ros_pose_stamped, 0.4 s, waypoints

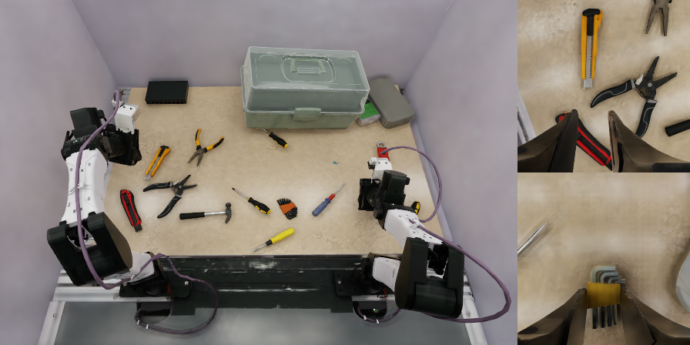R 261 -341 32, 68 0 -73, 0 -100 0, 30. L 338 377 185, 62 -17 -77, -26 -96 0, 30. Camera -161 15 972, 48 -1 -88, -1 -100 0
right_pose: {position: {x: 0.2609, y: -0.3408, z: 0.0324}, orientation: {x: 0.930, y: 0.000, z: 0.368, w: 0.002}}
right_gripper: {position: 0.0297}
left_pose: {position: {x: 0.3376, y: 0.3771, z: 0.1846}, orientation: {x: 0.932, y: -0.125, z: 0.338, w: 0.044}}
left_gripper: {position: 0.0302}

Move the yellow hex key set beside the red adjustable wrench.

right_pose: {position: {x: 0.2619, y: -0.3402, z: 0.0275}, orientation: {x: 0.926, y: 0.001, z: 0.378, w: 0.003}}
right_gripper: {position: 0.0443}
left_pose: {position: {x: 0.3373, y: 0.3770, z: 0.1846}, orientation: {x: 0.932, y: -0.125, z: 0.337, w: 0.044}}
left_gripper: {position: 0.0298}
